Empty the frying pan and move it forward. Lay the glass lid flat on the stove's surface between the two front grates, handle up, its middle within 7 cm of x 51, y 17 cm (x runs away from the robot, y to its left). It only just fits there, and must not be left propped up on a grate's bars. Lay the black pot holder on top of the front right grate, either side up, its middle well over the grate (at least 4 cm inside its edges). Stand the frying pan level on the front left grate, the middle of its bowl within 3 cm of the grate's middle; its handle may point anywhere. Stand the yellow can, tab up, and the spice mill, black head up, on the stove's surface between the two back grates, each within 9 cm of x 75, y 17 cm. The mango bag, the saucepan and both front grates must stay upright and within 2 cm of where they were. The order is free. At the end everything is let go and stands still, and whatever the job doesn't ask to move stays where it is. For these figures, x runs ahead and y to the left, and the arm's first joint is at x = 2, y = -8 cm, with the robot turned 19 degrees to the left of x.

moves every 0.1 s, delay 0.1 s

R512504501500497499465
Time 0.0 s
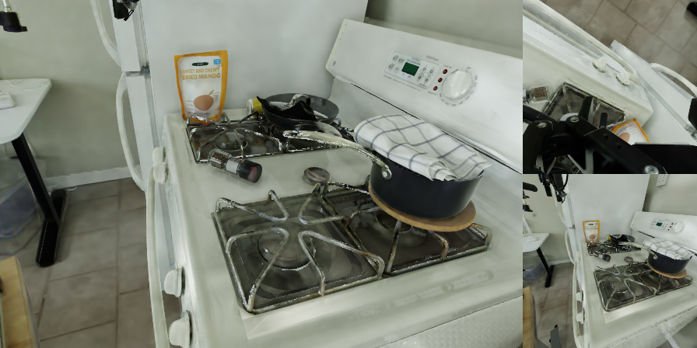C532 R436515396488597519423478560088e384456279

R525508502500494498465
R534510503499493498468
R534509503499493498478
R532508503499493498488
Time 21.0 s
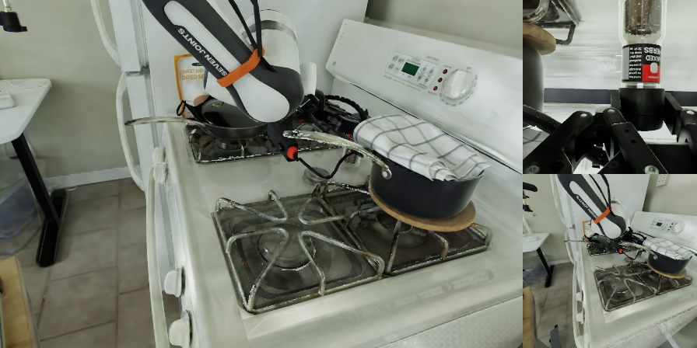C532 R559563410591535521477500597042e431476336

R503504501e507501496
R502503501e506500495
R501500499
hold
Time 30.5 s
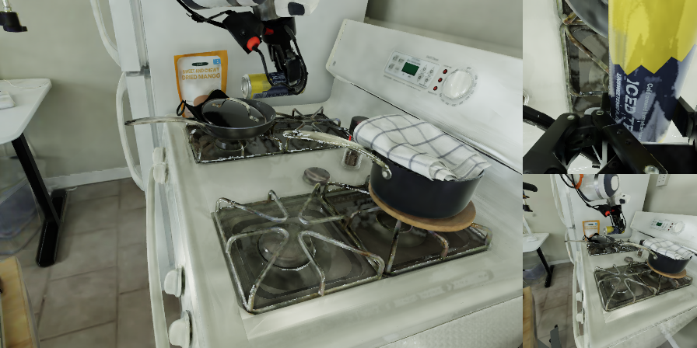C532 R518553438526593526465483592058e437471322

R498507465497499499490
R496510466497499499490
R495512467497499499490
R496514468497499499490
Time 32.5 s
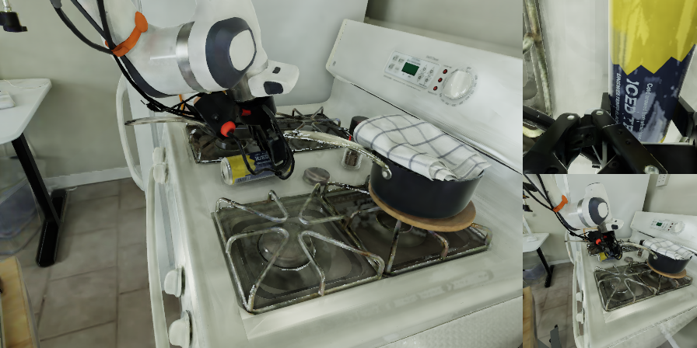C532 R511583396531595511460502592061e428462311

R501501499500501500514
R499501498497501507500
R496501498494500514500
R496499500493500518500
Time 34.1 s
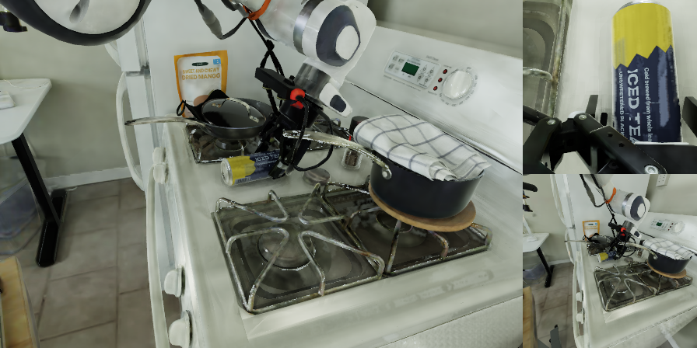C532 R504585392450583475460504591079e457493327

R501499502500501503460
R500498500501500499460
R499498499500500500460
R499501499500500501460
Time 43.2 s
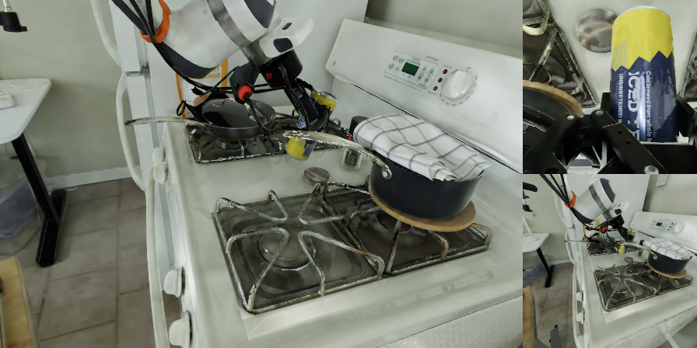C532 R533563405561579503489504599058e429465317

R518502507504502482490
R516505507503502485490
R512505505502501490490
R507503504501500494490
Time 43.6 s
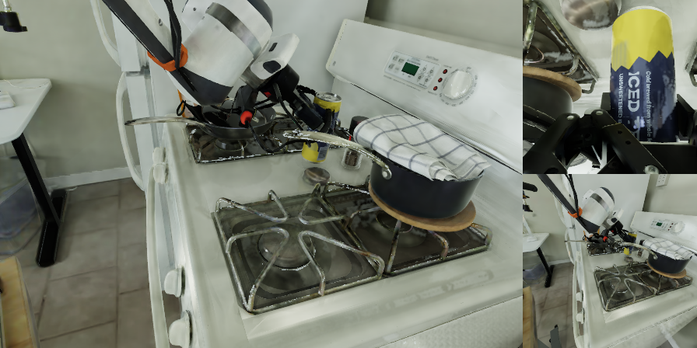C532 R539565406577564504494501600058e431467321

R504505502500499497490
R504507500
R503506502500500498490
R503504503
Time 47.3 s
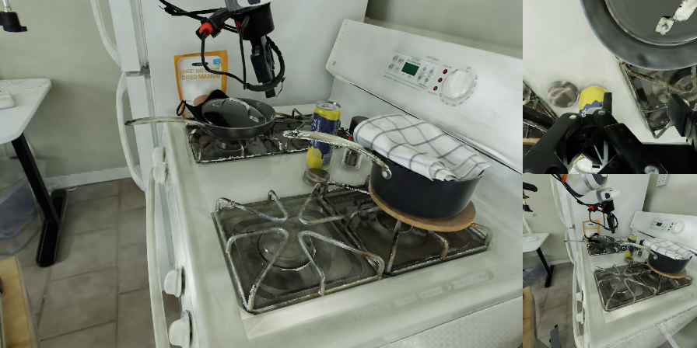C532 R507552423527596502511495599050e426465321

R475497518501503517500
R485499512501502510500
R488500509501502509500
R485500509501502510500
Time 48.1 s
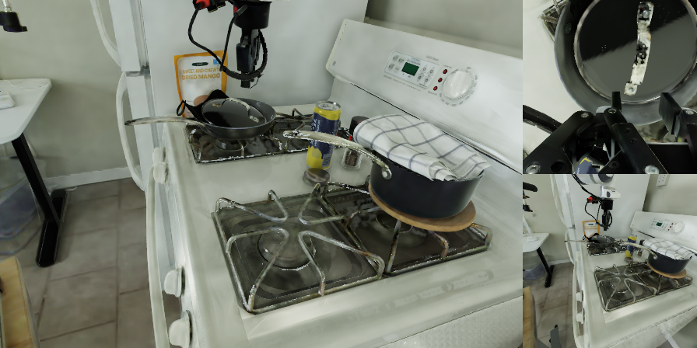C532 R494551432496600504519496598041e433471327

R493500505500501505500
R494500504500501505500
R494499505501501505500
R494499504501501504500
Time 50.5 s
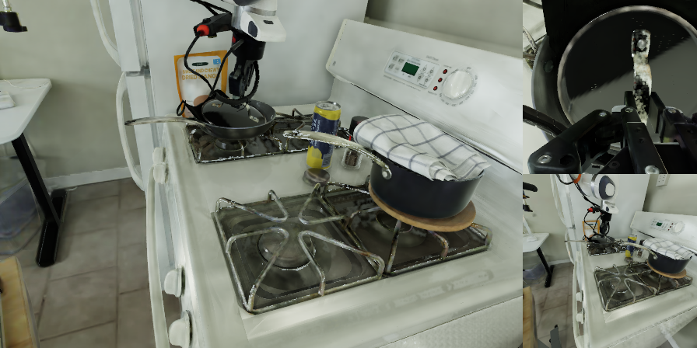C532 R488565436483598509525496597017e437475329

R500501500500500500485
R500493499500499500485
R501484498500499499485
R503476496500498499490
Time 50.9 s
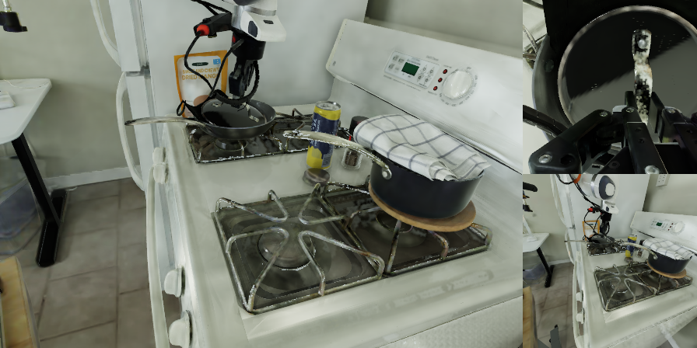C532 R488564436483598509524495597017e437475329

R504473494500497499490
R505479493
R505481495500498500490
R502489497
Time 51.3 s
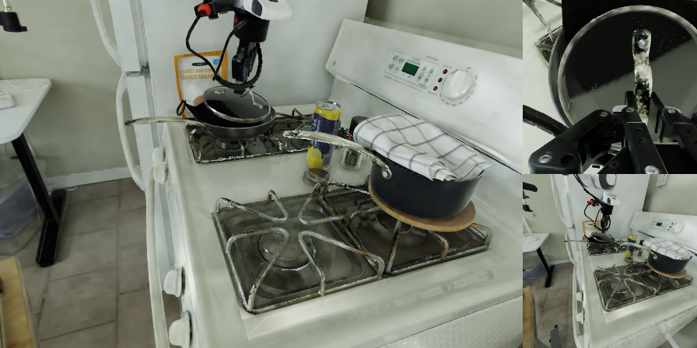C532 R490555433484598508521495598017e435473327

R500495500
hold
R500498501
R501497501
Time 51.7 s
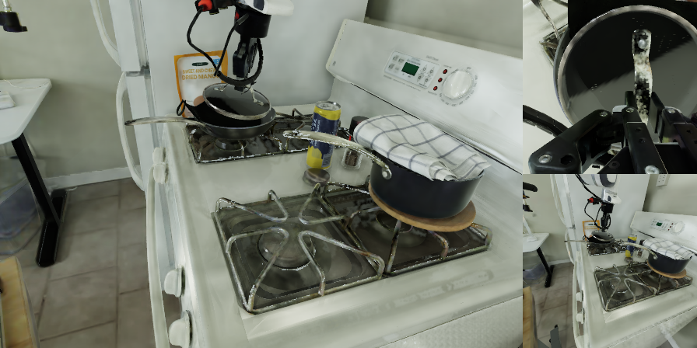C532 R490554433484598508521496598017e435472327

R500498501
R500499500
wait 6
R499499488500496499490
R499500475500493498490
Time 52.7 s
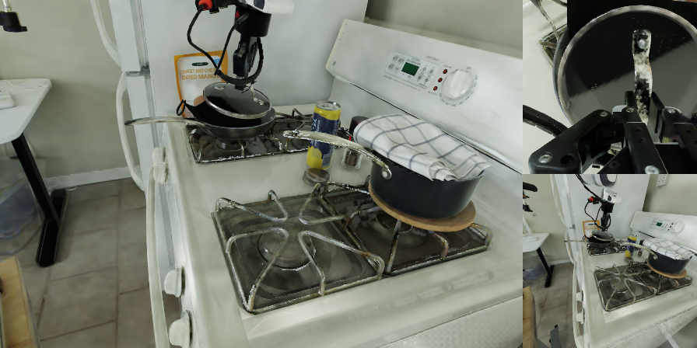C532 R490553433484598508519495598017e435472326

R498500466500493498490
R497501468501493498490
R496502470500492498490
R497501469500492497490
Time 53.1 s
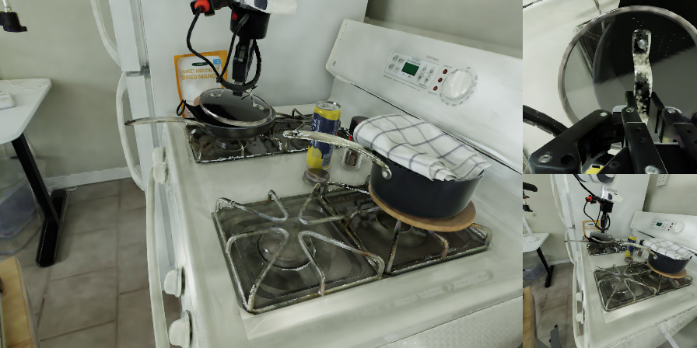C532 R489553420485599506508495600017e429466319

R497501468501492498490
R498501468501492498490
R498503468500491497490
R498503469500491497490
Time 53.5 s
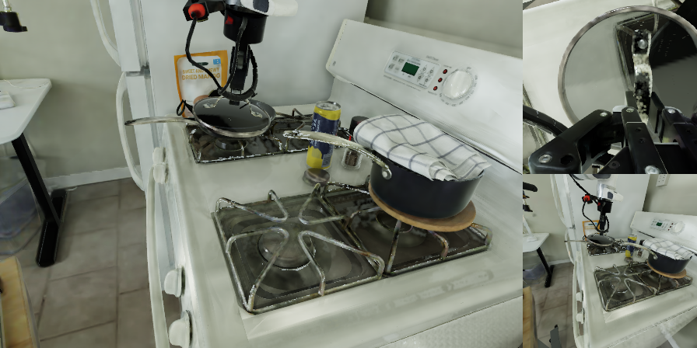C532 R488553406488599504494495600017e421460312

R497505469501490497490
R499506468501488497490
R499511471500486496490
R498514473500485496490
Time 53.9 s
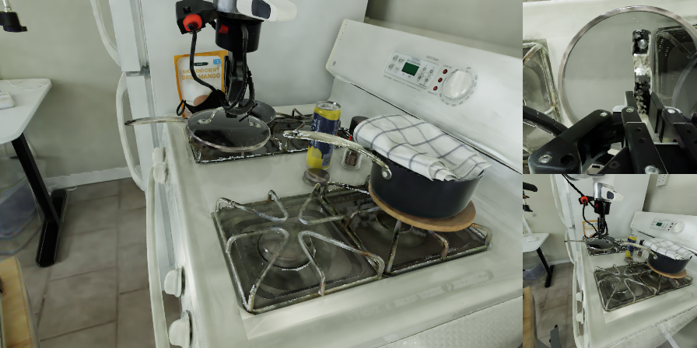C532 R488555393492600502477496597017e413457307

R500519481501484495490
R501521486501483495490
R503526494500484495490
R504528496500485495490
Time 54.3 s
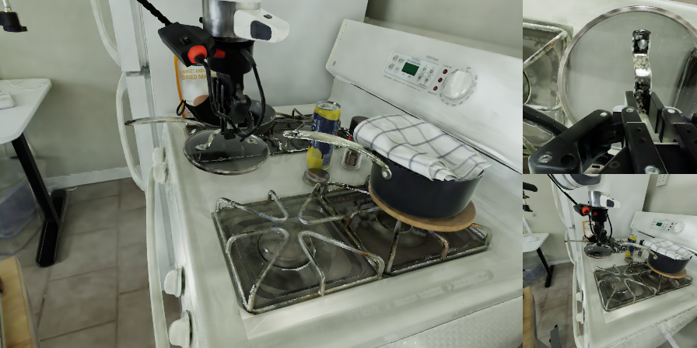C532 R487563385497600501453498588017e409456304

R503518500500491497490
R504514503500496498490
R505512506500496498490
R505517506500496499490
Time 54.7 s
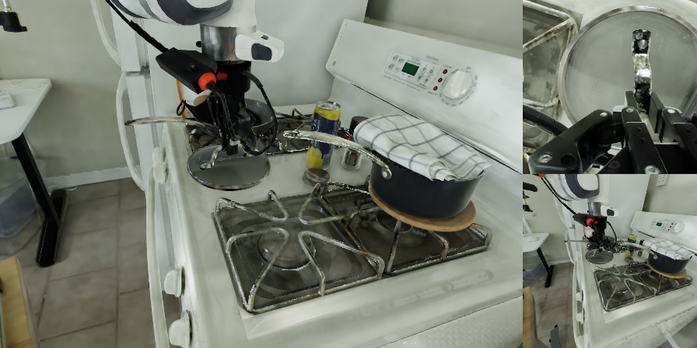C532 R488571386501600501442500582017e411456306

R505514504
R504508503
R503507503500499499490
R502508502
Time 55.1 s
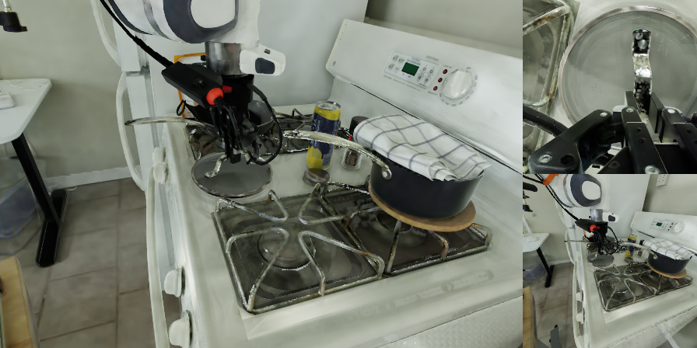C532 R489576387501600501440500580017e415457307

R502508502
R502507502
R503508502
R502506502
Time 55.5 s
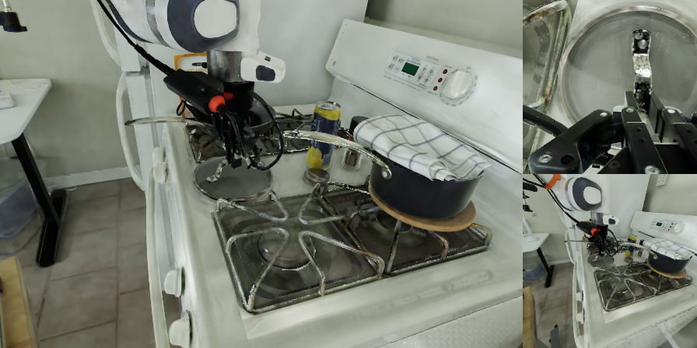C532 R490579388501600501439500579017e417458308

R502502501
hold
hold
hold
R500501500500500499525
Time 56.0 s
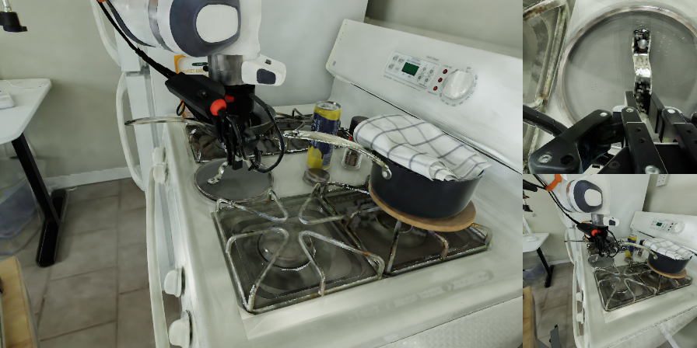C532 R490580388501600501439500579017e418458309

R500501500500500499525
R500500500500500499525
R500500499500500500515
R499488499500498499506
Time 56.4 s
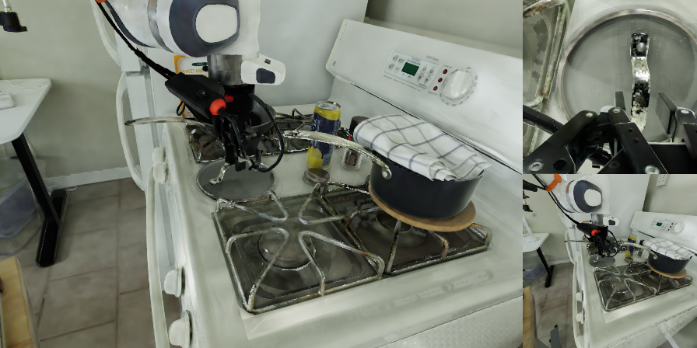C532 R490580388502600501439501579038e417458309

R499476500499496498500
R495469503498491495500
R491472508498487492500
R486481513498486490500
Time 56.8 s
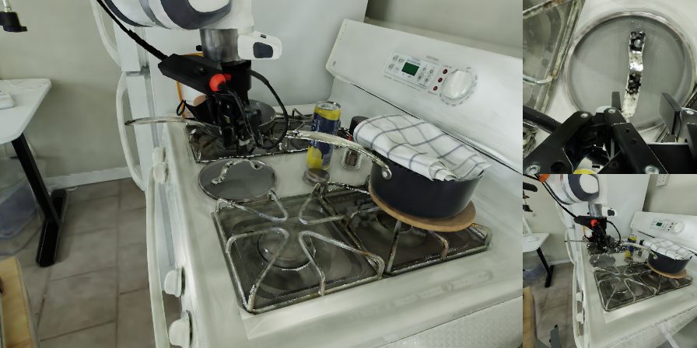C532 R490570389508600500432506573041e412457306

R483483515498485490500
R482485518497485491500
R482484519498486491500
R482486519498486490500
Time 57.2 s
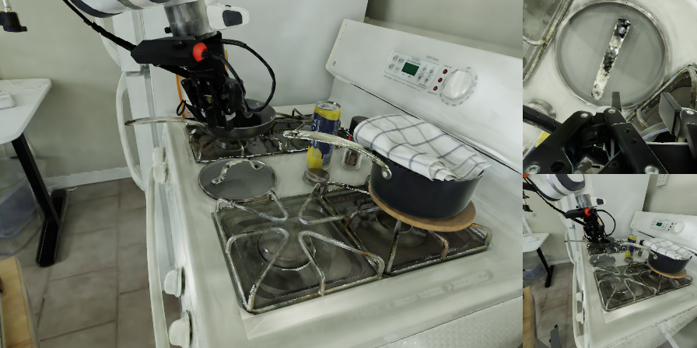C532 R482562397522597500419518555041e403455305

R481487519498485490500
R481490519497485490500
R482490520498485490500
R482492519498486490488
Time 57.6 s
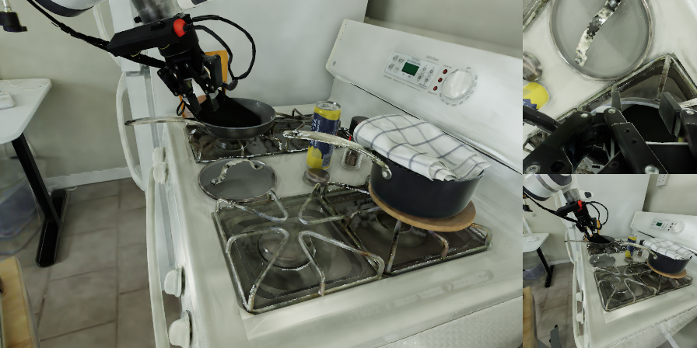C532 R474557405536593504412533535041e398455303

R481494518498486491488
R482496519498485490490
R483497520498485490500
R482499518498486490500
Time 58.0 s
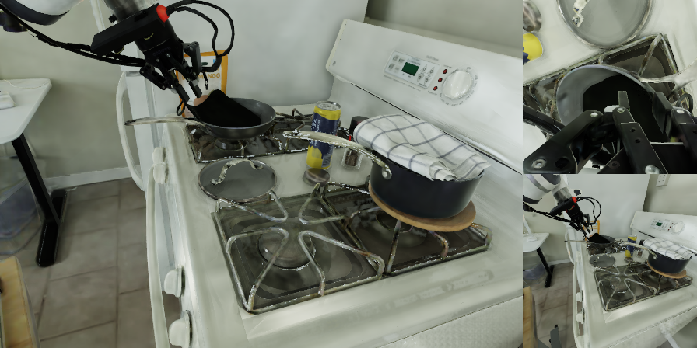C532 R465554414548587510412546513029e394455303

R482499519498486491500
R489500511499492495500
R492501509499493496500
R492500512498491494500
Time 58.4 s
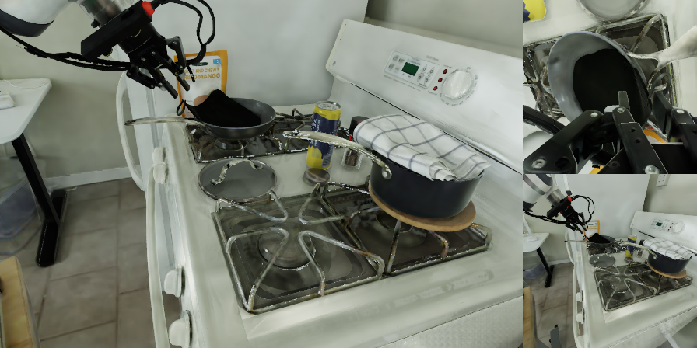C532 R459553420555582517417556497029e393455303

R488501513499492494500
R493501508500495497500
R496501507500495498500
R495501506499495497500
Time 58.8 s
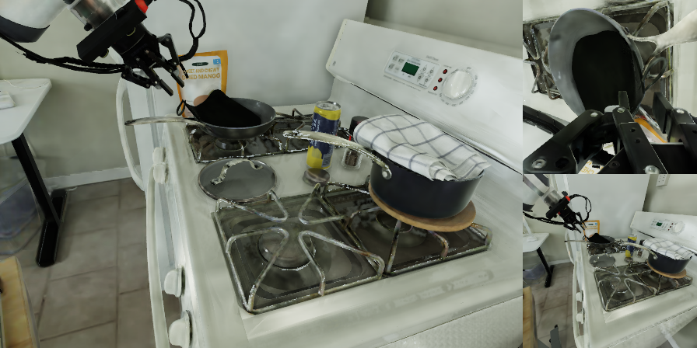C532 R455553424558578521422561488029e393455304

R494502506499496497500
R494501506500496498500
R496501506500496498500
R496501506499496498500
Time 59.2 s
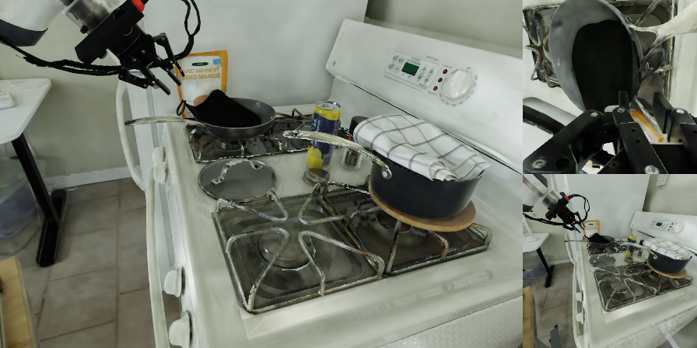C532 R453553426560576525426564482029e393455304

R496501504
R498500503
hold
hold
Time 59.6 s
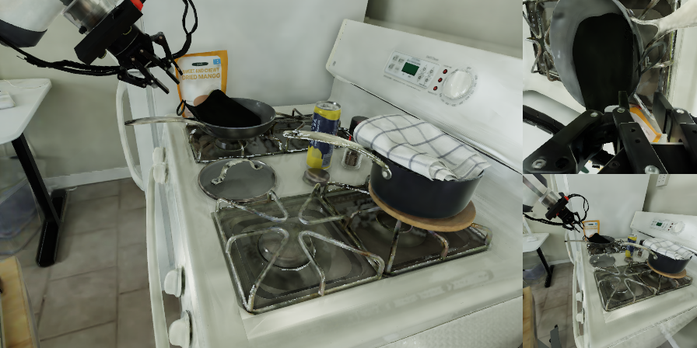C532 R452553427561575526427565480029e394455305

hold
R505512503502499498500
R510523505504498496500
R516530507504498496500
R519526509502498498500
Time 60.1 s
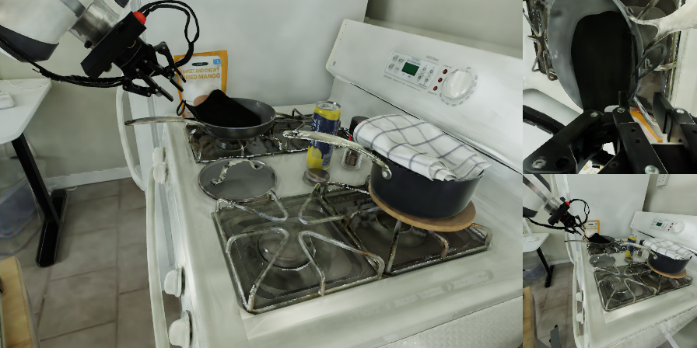C532 R455559428563573528430568481029e398456308

R515516509
R511512506
R505505502500500499472
R502501501500500500472
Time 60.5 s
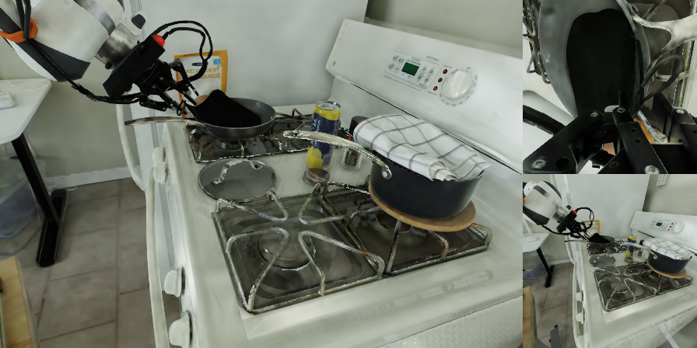C532 R461566430563571530431569481027e408458313

R500500501501500500475
R500500500500500500485
R500501500500500500495
hold
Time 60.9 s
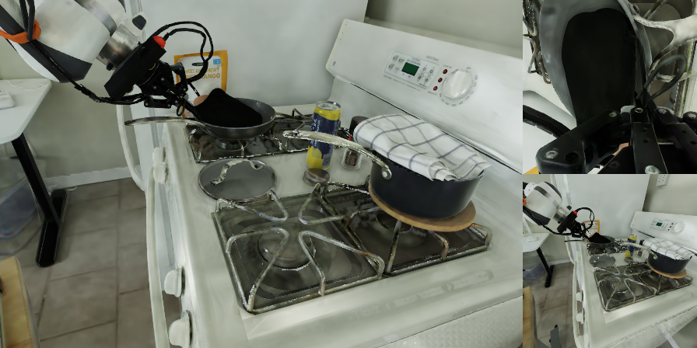C532 R461567431563571530431570481004e408458313

R500492500
R501483499500501500500
R502476497499504499498
R502476495498506499498
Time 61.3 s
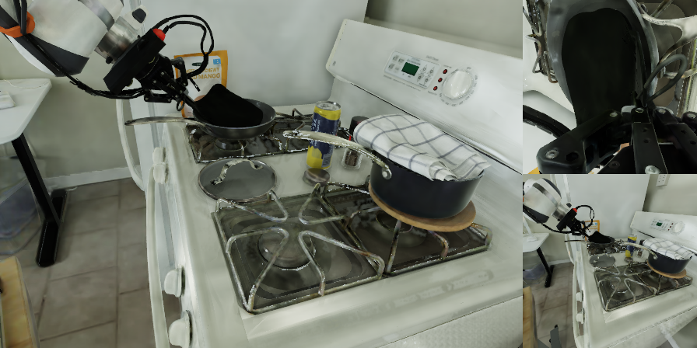C532 R461562431564571529431570482003e406457312

R501480496498505499498
R501481497499504499498
R501490497
R499497499
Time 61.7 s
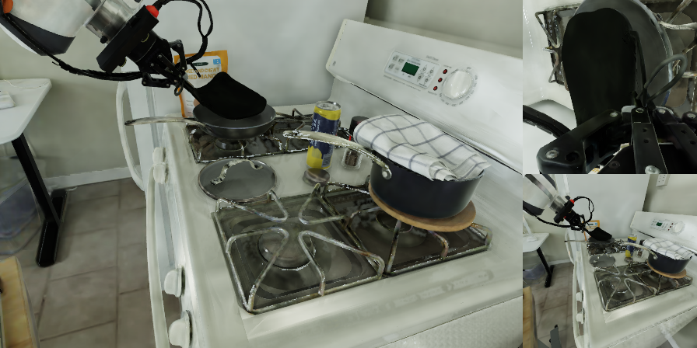C532 R462554429567571524431571486003e401456310

hold
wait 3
R507501489499505500498
R514501478497510500498
R517501472497512499498
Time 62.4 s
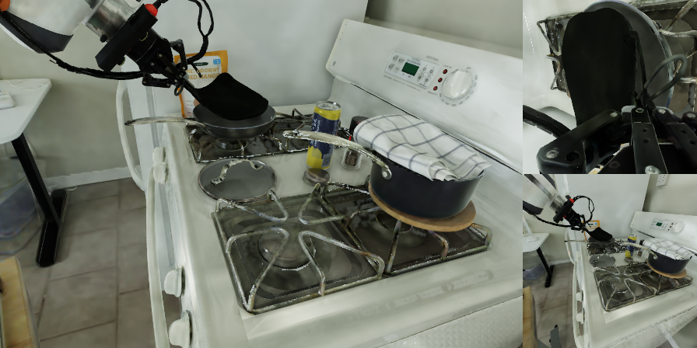C532 R464554426568571519430570489003e400456309

R516500473497512499498
R517502472497513499498
R517501473497513499498
R517502473497512499498
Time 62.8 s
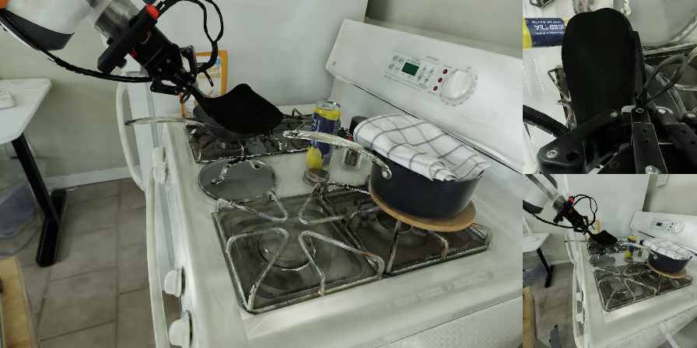C532 R472555414571570502430571499003e400456309

R516503473497512499498
R517505473498512499498
R516505474498512499498
R516506474497512500498
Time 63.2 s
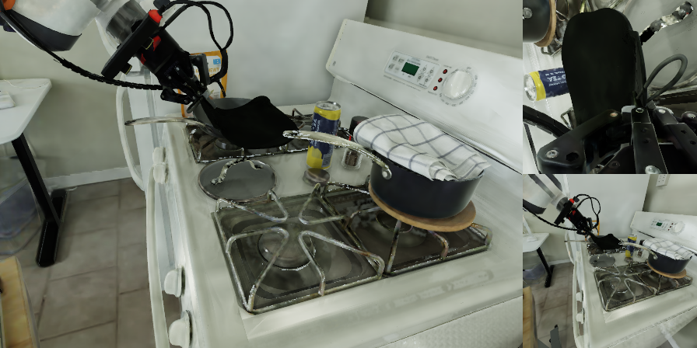C532 R479556402571569486432572509003e401456309

R515506474497512499498
R515507474497512499498
R515508473497511499498
R516508474498511499498
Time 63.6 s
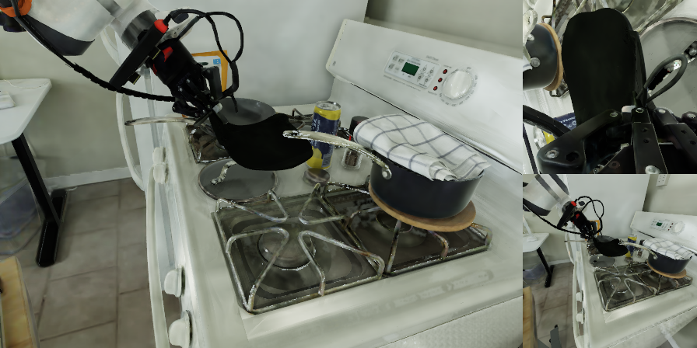C532 R486559390568567470435574518003e405457310

R516509474498511499498
R515509475497511499498
R515509475497511499498
R515510475497511499498
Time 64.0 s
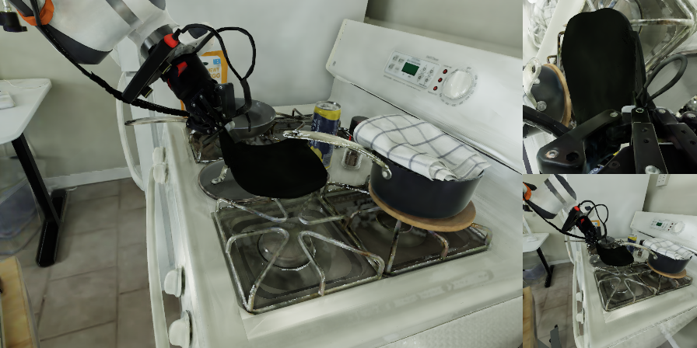C532 R492563378562565456440575526003e411458312

R514510476498510499498
R509506486499506499498
R507506489499504499498
R505507488498505499498
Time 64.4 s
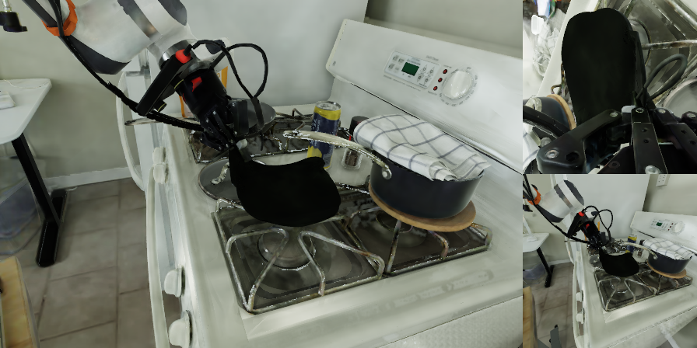C532 R497567370557563447444577531003e416459313

R507510487498505499498
R507508492499504499498
R504506495
R502506498
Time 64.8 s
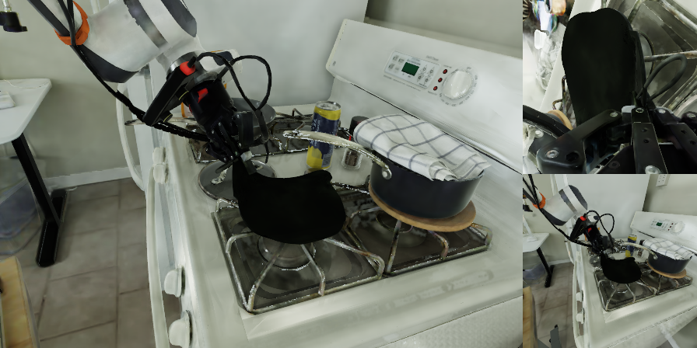C532 R499571365554562442447578533003e420460314

R501507499500501500498
R501507498
R502507498
R502507498500501499498
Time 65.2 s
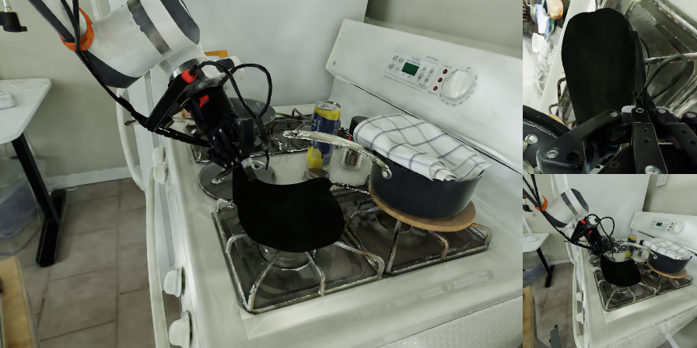C532 R499573364553562442447578534003e422461315

R501506499
R501503500
hold
hold
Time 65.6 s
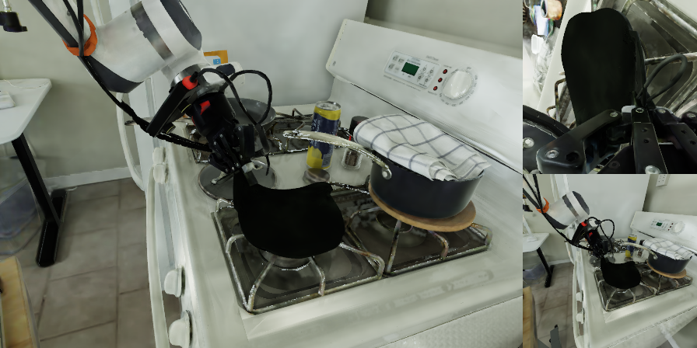C532 R500575364553561441448578535003e423462315

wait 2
R501499500500500500532
R500500500500500500532
R500500500500500500529
R500500500500500500519
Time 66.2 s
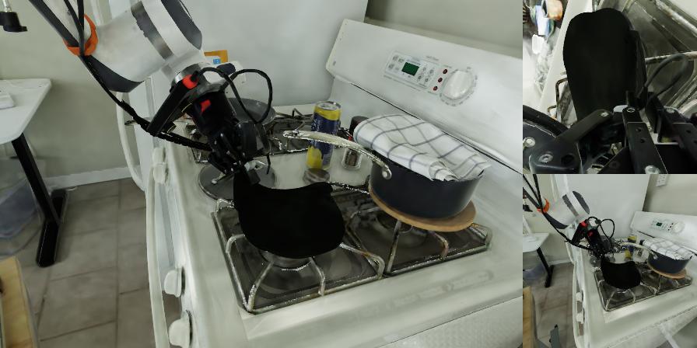C532 R500575364553561441448578535020e423462315

R493492506500500500510
R486484513
R482475515
R485473512
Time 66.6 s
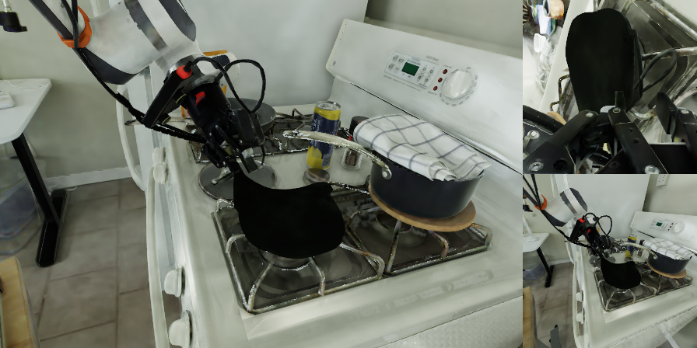C532 R496571368553561441448578534035e421461315

R490472508
R491471507
R491472506
R491475506
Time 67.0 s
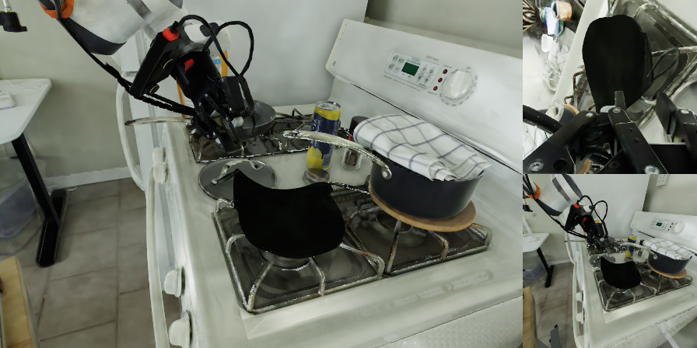C532 R492558371553561441448578534035e415459314

R495487503
R498497501
R500503499
hold
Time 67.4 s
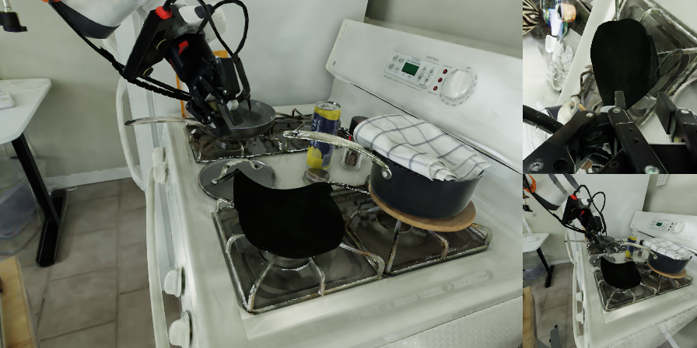C532 R491553373553561441448578534035e412458313

hold
hold
hold
hold
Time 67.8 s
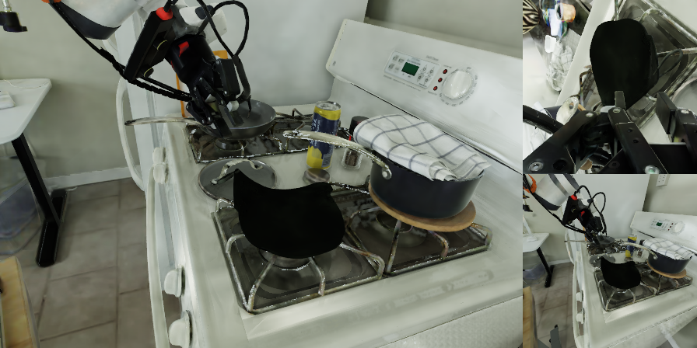C532 R491553373553561441448578534035e413458313

hold
hold
hold
hold
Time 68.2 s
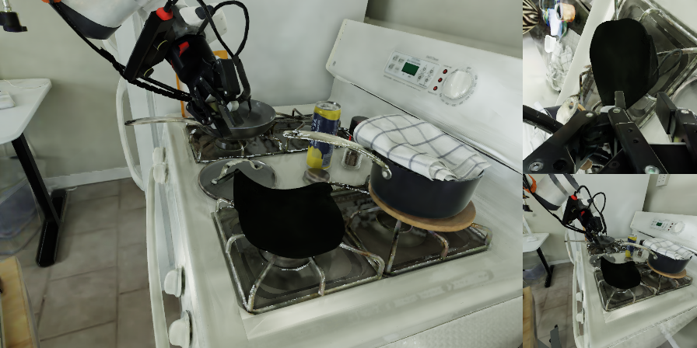C532 R491554373553561441448578534035e413458313

hold
hold
hold
hold
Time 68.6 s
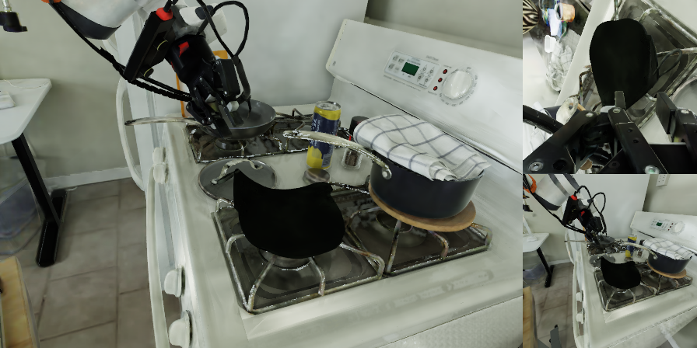C532 R491554373553561441448578534035e413458313

done
